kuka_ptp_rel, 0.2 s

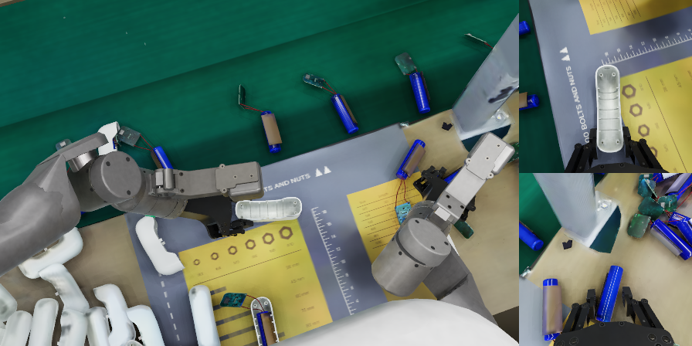R joints -27 8 -12 -110 44 8 -70, 287 -347 17, 40 -61 -68, -83 -55 0, 33. L joints -72 27 118 -81 -47 4 -33, 341 -34 21, -15 -63 -76, -97 24 0, 29. Camera 124 15 889, 29 -10 -95, -32 -95 0

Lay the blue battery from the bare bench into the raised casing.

R: PTP_REL {A1 -0.17, A2 -1.01, A3 0.77, A4 -0.19, A5 -0.77, A6 0.94, A7 0.58}
R: GRIP(0.2)
L: PTP_REL {A1 0.04, A2 -0.06, A3 -0.15, A4 0.07, A5 -0.07, A6 -0.16, A7 0.06}
L: GRIP(0.0)
